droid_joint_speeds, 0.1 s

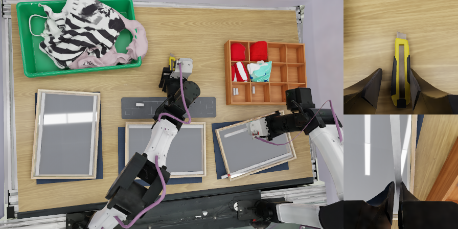R joints 0 103 74 -65 -19 -106, 317 -284 56, -8 33 -94, 97 25 0, 9. L joints -35 130 80 20 -29 -15, 517 45 22, 90 -1 -44, -2 -100 -2, 41. Camera 304 199 864, 7 -18 -98, -2 -98 18

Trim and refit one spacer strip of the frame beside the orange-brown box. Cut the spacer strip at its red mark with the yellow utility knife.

[0.00, 0.00, 0.00, 0.00, 0.00, 0.00, 1.00, 0.09, -0.50, -0.39, -0.19, -0.19, -0.13, 0.55]
